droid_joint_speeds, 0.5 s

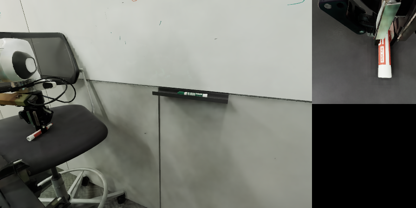R joints 34 25 8 -140 -15 165 27, 328 335 -20, -1 1 -100, 48 -88 -1, 18. Camera 157 -378 302, 75 55 -36, 58 -81 -2

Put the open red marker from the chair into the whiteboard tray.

[-0.03, 0.00, 0.03, 0.01, -0.01, -0.02, 0.02, 1.00]
